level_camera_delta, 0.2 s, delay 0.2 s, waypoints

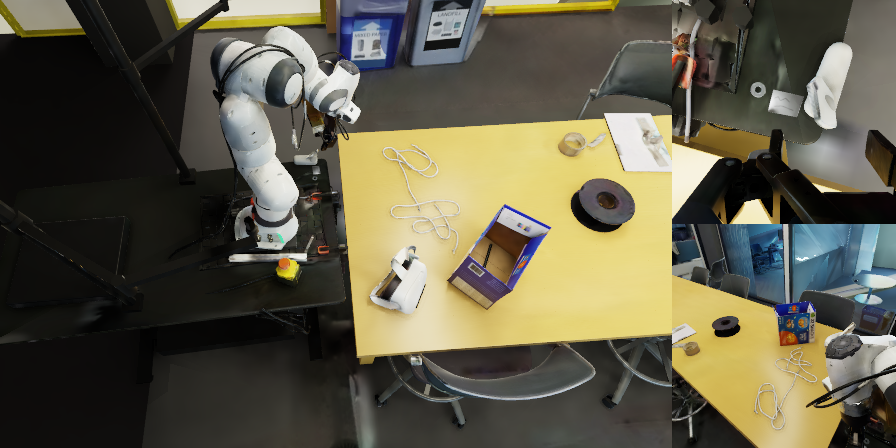R -61 1279 997, -29 95 -10, -34 0 94, 60. Camera 1449, 0 89 46, 100 0 0

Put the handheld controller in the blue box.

R497506501500500500494
